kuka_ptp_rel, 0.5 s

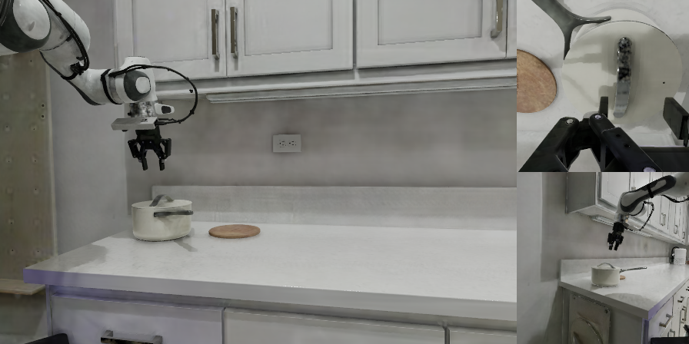R joints 23 4 19 -104 -1 122 -2, 483 421 243, 18 16 -97, -68 74 0, 55. Camera 108 -673 276, 59 80 -5, 80 -59 -1

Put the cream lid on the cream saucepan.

END
